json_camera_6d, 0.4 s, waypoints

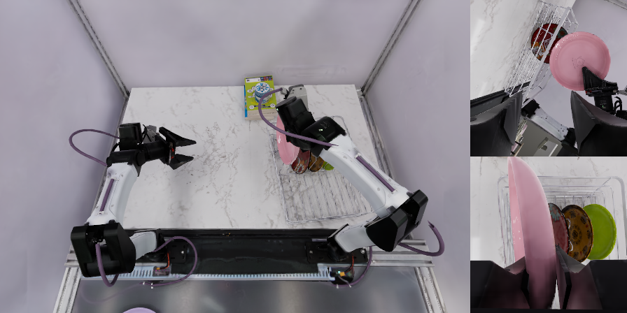R 196 -85 842, 13 -35 93, 97 -14 -19, 16. L -150 -23 868, 72 -21 67, 22 -84 -50, 57. Camera 955, -3 -49 -87
{"right": {"position": [0.196, -0.085, 0.842], "rotation": [-0.201, -0.924, -0.325, 0.971, -0.143, -0.194], "gripper": 0.016}, "left": {"position": [-0.150, -0.023, 0.868], "rotation": [-0.663, -0.503, 0.555, 0.219, -0.839, -0.499], "gripper": 0.057}}

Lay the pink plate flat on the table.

{"right": {"position": [0.137, -0.091, 0.848], "rotation": [0.055, -0.940, -0.338, 0.998, 0.038, 0.057], "gripper": 0.000}, "left": {"position": [-0.150, -0.023, 0.867], "rotation": [-0.661, -0.504, 0.556, 0.218, -0.838, -0.500], "gripper": 0.056}}
